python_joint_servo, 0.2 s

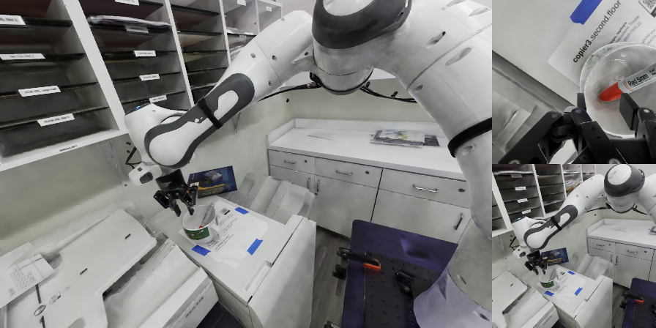R joints -36 48 51 -92 -45 117 -91, 680 32 117, -1 -6 -100, -88 -47 4, 42. Camera 225 320 510, 48 -75 -45, -87 -48 -13
arm.servo_j([-0.636, 0.833, 0.895, -1.606, -0.794, 2.040, -1.580])
arm.gripper.move(0.042)

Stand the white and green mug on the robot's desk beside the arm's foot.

arm.servo_j([-0.633, 0.910, 0.893, -1.561, -0.794, 2.084, -1.629])
